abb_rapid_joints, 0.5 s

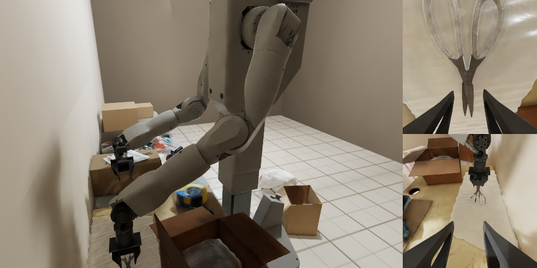R joints -16 -7 11 56 14 15 78, 562 -25 194, -2 92 -38, 100 1 -1, 45. L joints 32 22 -47 -39 -44 8 57, 597 294 36, 1 6 -100, -100 5 0, 44. Torso joints -30. Base. Camera 594 981 745, -34 -87 -34, -93 37 0
T_ROB_R: MoveAbsJ [-16.3,-6.6,10.7,55.8,13.7,15.2,78.4], vmax, fine, tool0;
T_ROB_R: g_MoveTo 45.2;
T_ROB_L: MoveAbsJ [31.6,21.8,-47.3,-39.0,-44.4,7.8,57.2], vmax, fine, tool0;
T_ROB_L: g_MoveTo 43.6;
Set_torso [-30.0];
Set_base [0.0,0.0,0.0];

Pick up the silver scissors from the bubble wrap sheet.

T_ROB_R: MoveAbsJ [-16.4,-6.7,10.7,55.8,13.6,15.2,78.2], vmax, fine, tool0;
T_ROB_R: g_MoveTo 46.1;
T_ROB_L: MoveAbsJ [32.0,21.5,-47.4,-37.5,-44.5,7.0,56.4], vmax, fine, tool0;
T_ROB_L: g_MoveTo 43.5;
Set_base [-0.3,-0.2,0.0];
